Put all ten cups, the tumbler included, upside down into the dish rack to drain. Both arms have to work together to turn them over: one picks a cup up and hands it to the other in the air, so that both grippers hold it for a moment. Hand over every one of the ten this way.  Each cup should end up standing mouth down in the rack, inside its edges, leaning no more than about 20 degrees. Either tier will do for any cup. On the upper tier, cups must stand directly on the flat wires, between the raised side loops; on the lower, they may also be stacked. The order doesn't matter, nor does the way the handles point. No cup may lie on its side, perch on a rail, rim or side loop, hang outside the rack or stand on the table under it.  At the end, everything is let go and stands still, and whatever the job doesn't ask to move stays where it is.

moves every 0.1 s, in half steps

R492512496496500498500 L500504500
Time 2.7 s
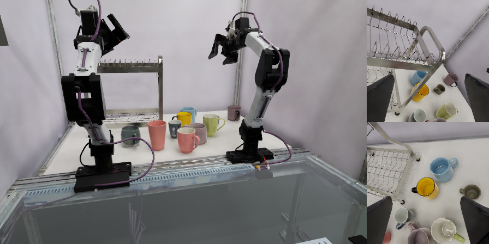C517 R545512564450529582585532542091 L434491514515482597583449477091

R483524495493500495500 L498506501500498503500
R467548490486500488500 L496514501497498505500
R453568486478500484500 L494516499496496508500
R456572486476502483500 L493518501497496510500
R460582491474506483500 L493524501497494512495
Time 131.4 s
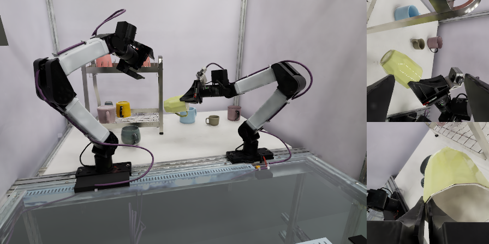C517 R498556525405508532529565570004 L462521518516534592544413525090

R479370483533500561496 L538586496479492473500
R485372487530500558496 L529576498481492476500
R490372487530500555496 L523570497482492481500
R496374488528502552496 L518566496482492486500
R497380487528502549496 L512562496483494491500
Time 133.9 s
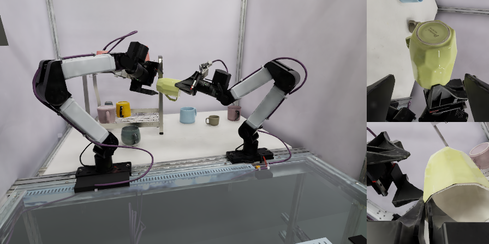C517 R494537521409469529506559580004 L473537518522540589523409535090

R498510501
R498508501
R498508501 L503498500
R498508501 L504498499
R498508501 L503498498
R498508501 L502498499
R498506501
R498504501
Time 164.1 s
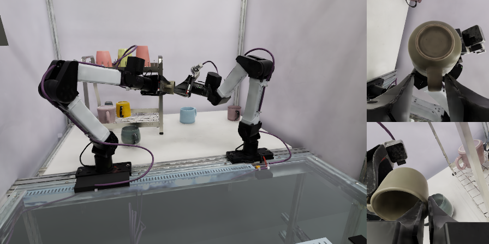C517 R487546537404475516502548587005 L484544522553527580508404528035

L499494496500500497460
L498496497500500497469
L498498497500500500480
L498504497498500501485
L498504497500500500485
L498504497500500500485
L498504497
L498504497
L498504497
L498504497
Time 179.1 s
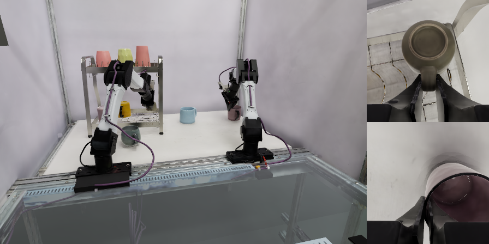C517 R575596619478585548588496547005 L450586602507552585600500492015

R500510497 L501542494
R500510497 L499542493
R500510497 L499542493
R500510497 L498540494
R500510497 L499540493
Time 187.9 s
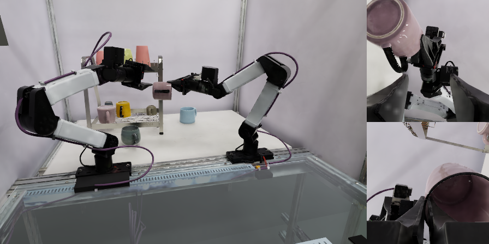C517 R484537530413487548496598520005 L467529507543512589519402504054

R517404486512502534495 L500506497491498502500
R521404491513502533495 L498512501491498505500
R523406490512502531495 L498516501492498506500
R523408490512502531495 L498518501492500506500
R523408490512502531495 L500518503492500506500
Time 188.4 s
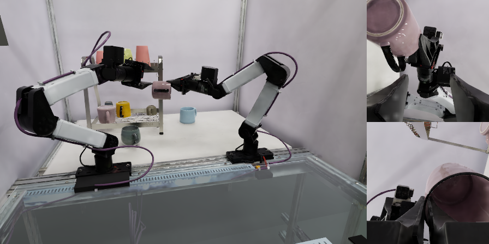C517 R484536530414485548494598520005 L467528506543512590518402505054

R521410488513502530495 L501516502492500506500
R519418488513500526495 L501512502494500505500
R514434489512500521495 L502510503
R507456492508500514495 L502508503
R500476497503500508495 L501504502
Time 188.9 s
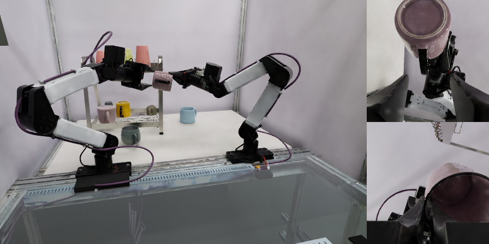C517 R486525528417471548482595526005 L467530507542517589520402509054

R497492500
R497502502
R495508504
R495510504
R495510504
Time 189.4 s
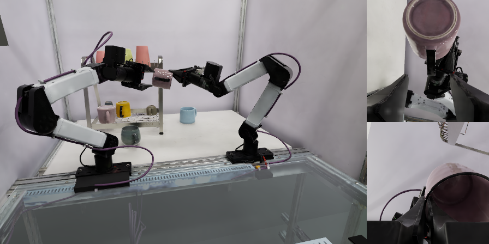C517 R487523528417469547480594527005 L467530507542517589520402509054

R495512504
R495512504
R497512502
R497510502
R498508501
R498506501
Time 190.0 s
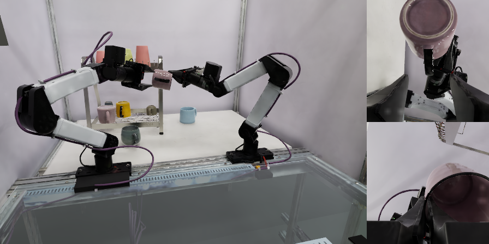C517 R486524528417471548481595526005 L467530507542517589520402509054

R498504501
hold
hold
hold
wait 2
L507490509505498496500
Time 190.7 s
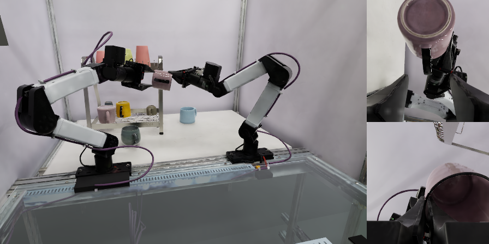C517 R486525528417471548482595526005 L467530507542517589520402509054

L514484517507494492500
L532490528505496491500
L544500537501496492500
L540508538498496491500
L531516537497496492500
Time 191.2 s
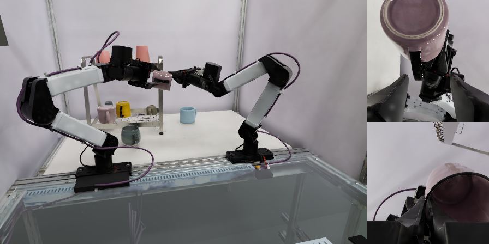C517 R486525528417471548482595526005 L474529510543514589519402506054

L520514532498498494500
L517514528
L516520523
L512526519494500499500
L508528517493500501500
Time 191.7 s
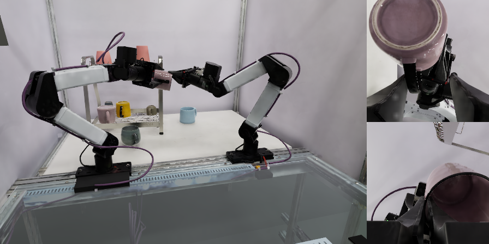C517 R486525528417471548482595526005 L477529514543513589517402506054

L504532518491498502500
L505530513493500501500
L502528509493500501500
L499524506493500501500
L498524504493500501490
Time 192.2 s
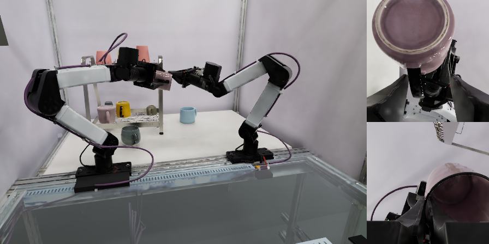C517 R486525528417471548482595526005 L478530515543515589519402507053

L498524504493500501490
L498524504493500501492
L498522504494500499500
L498522504494500499500
L501522502494500499500
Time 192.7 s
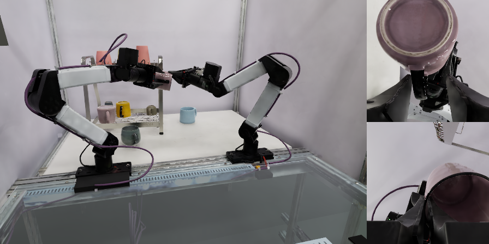C517 R486525528417471548482595526005 L477532516542516589518402508044

L500516497494500499485
L499506496497500500485
L499502496500500500460
L499502496498500501469
L499504496498500501480
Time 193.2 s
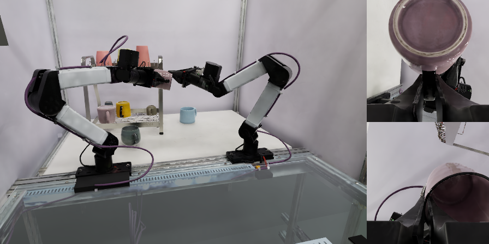C517 R486524528417471548481595526005 L477533516542517589517402511012

L500502497500500503488
L500500497500502503488
L500502497500500503488
R500504500
hold
hold
L498504501
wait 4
R492526503497500490495 L500480503508500497490
R485550504494498482495 L501456504514500492490
R478572507490498475523 L501432507522498486490
R471594508488498466523 L502410509528498481490
R486594508488498466521 L496408508528498481490
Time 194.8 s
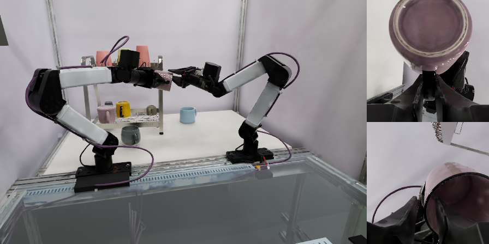C517 R485527529417473548484596524026 L478535517542519589520403512013

R508590507489498470500 L492404506528498478490
R540582509493498472500 L478394502530498477490
R567586511493498472500 L469392499530500477490
R561586513493498472500 L468392498530500477490
R541602526492496461500 L466396496532502483490
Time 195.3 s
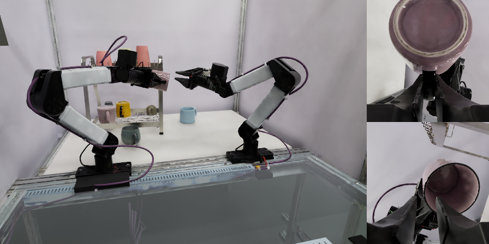C517 R495528531417476550487596526027 L473534518539519590520403511013

R519620541492494448500 L468404495531504491490
R503640562492494435500 L467416500532502505490
R494636571493494429500 L468424505532500515490
R485610550493490442500 L480420500534502511490
R487608545494490441500 L481424505535500516490
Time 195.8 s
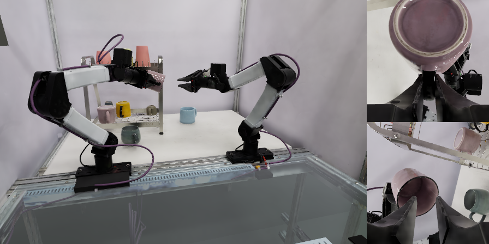C517 R497539543414497550512596527027 L467536519536522591533406510013

R494612551494492441500 L477430510534498521490
R497604545494494447500 L480426510534498517490
R502608554494496444500 L475428517534494521490
R505610555494496441500 L472432522535492526490
R505594545496496450500 L476430521535494518490
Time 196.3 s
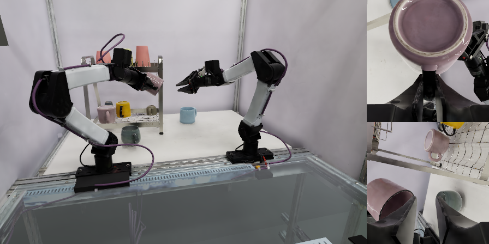C517 R495547555415516550535589530027 L463540520532527591553415507013

R510598551496496447500 L470438523533492522490
R514602553497496444500 L466446524532490528490
R513590543494498454500 L472440522530492519490
R515594549493500449509 L469448525530490525490
R520600551492500445509 L464456526528490529490
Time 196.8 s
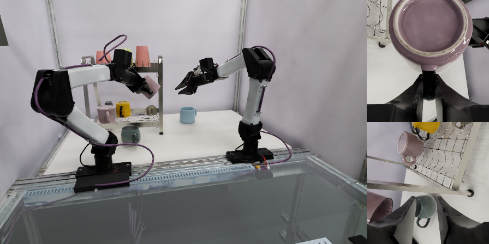C517 R494553565419531550552579534032 L459544522525531592570429505013

R519588544493500452507 L473448524529490521490
R522594554495502448500 L469456525528490526490
R526604553494504444500 L465464527528490529490
R523590543493502452500 L473462527527492522490
R527594550493504449500 L470472526524490527490
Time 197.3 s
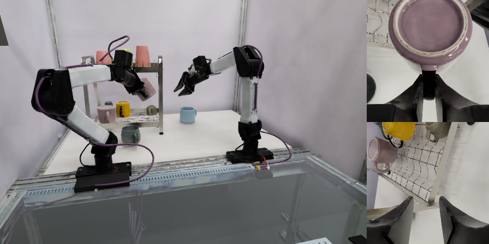C517 R493559578428545553567564537035 L453547523517533593584447504013

R532600551494504444500 L467484529523490533490
R529586541493504452500 L471476528523490523490
R530592548492504448500 L468482527524492527490
R535600548491504443500 L468480530526492530490
R532586538492504451500 L475470530527492522490
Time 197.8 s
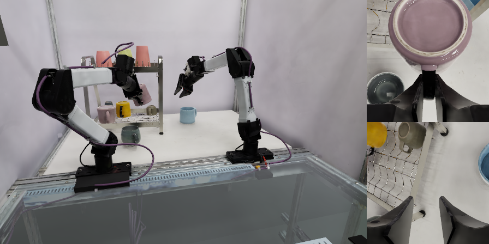C517 R492564590440555557580548537035 L448555524508538592595469505013

R535594541492504448500 L472468532529490523490
R539596533489504447500 L474460535532492521490
R533584535490502452500 L476458534533492520490
R533584530490502455500 L479460534532492518490
R538586519488502456500 L480456533531492514490
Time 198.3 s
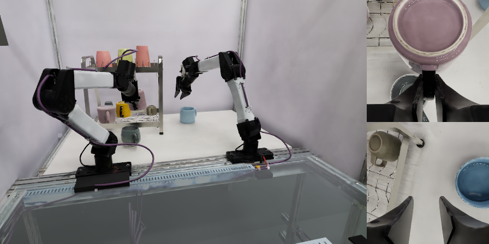C517 R493570601452563561588531537035 L443560524500539592599490504013

R535580513488502459500 L483450534533492510490
R533574510488502461500 L488448533532494505490
R534572504486502466500 L492446532531494501490
R533568500487502470500 L493446531532494498490
R532566495485502471500 L495446529532494495490
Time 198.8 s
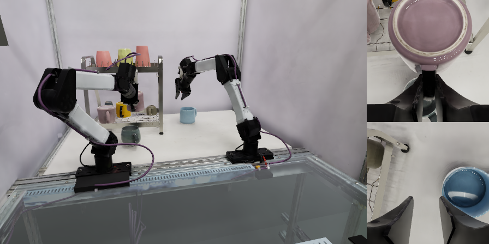C517 R494573606460567563591520536035 L441562526496538592600502503013

R530566497486502473500 L494448528532494495490
R529564498486502473500 L494448528529492495490
R526566495486502473500 L494444528531492494490
R527564489486502476500 L497440528531492491490
R528560483484500477500 L498440527531494488490
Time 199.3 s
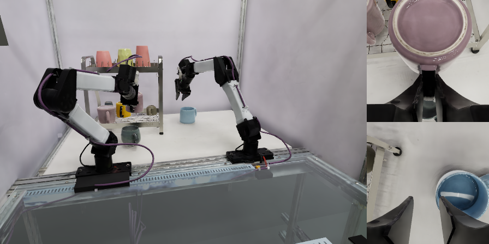C517 R495575609465568564593515535035 L440563526495537593600507503013

R525558480484500480500 L500442526530494487490
R522556480484500482500 L501442524529494485490
R522556480484500482500 L501442524529494485490
R520554480485500484500 L501442524528494483490
R515540483487500487500 L502446522526494485490
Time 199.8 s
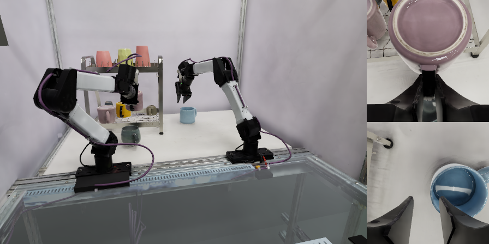C517 R497580608469573561593511534035 L440561527494534594600506504013

R510522487492500493500 L504454518523496487490
R505508493 L505462513519498488490
L505470509514500492490
L505480506511500494490
L502490503
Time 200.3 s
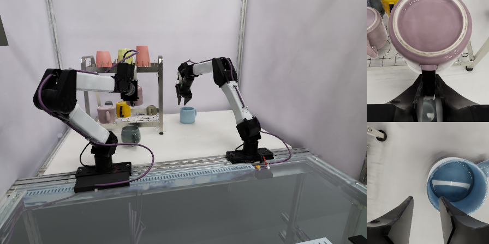C517 R498582606471576559594510534035 L440556529494525597600501507013

hold
hold
L502504499
L502504499
L502504499
L502504499
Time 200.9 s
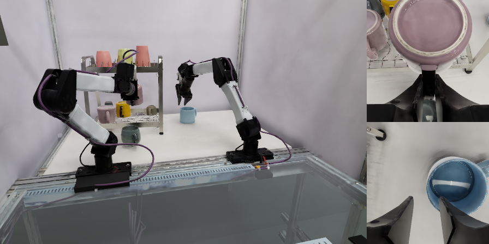C517 R499582606471576558594510534035 L440556529494524597600500507013

R498496501 L502504499
R498494501 L502504499
R498494501 L502504499
R497492502
R497492502
R498494501
R498494501
R497502502 L501496512504502499490
